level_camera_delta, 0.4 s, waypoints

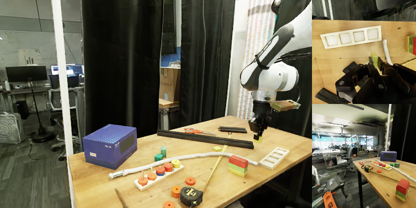R 447 343 739, -2 100 -2, -87 -3 -49, 14. Camera 448, -1 24 97, 100 3 0

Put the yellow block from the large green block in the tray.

R580509502501488498486
